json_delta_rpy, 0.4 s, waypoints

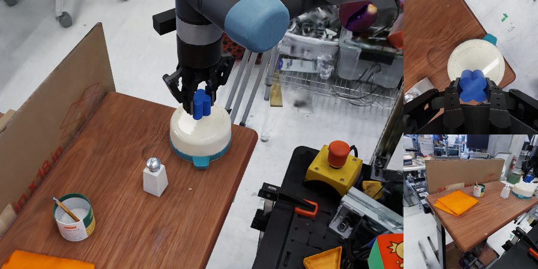R 600 -189 122, 0 0 -100, -57 -82 0, 34. Camera 330 418 764, 27 -61 -74, -92 -40 0

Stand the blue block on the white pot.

{"arm": {"position": {"x": 2.5, "y": -10.1, "z": -2.0}, "rotation": {"roll": 0.1, "pitch": 0.1, "yaw": -0.1}, "grip": 0.00}}
